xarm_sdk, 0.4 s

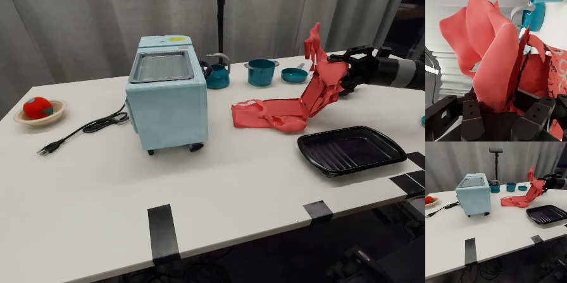R 607 -150 168, 60 80 4, 7 0 -100, 39. Camera 150 406 405, 73 -28 -63, -38 -92 -3
arm.set_servo_cartesian([606.6, -150.0, 167.7, -87.5, -2.9, -37.0])
arm.set_gripper_position(388)

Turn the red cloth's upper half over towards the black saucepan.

arm.set_servo_cartesian([587.4, -172.7, 151.0, -96.3, -3.2, -38.3])
arm.set_gripper_position(850)
